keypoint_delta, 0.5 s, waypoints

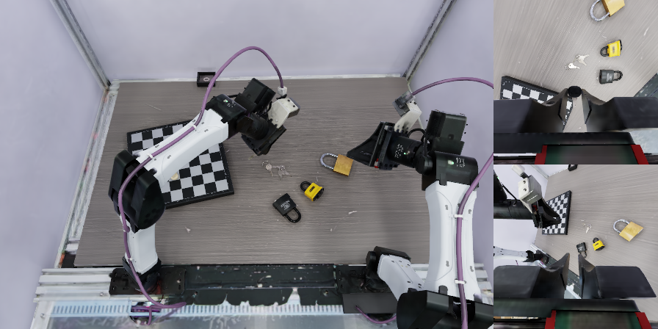R 240 675 412, -61 48 63, 76 59 28, 19. L 26 772 499, 45 84 31, 55 1 -83, 26. Camera 953, -2 87 49, 100 3 0

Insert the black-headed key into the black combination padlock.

R505492489496496494487492494 L573455481546454503599439462
